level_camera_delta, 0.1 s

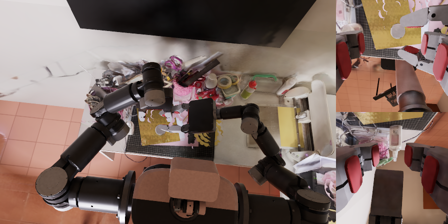R -14 1134 354, -86 51 5, -5 0 -100, 52. L -42 1092 356, 0 100 -5, 100 0 -6, 106. Camera 1296, 1 94 33, 100 -1 0

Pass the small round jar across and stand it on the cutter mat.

R503499500500500500498 L498498500500500500499
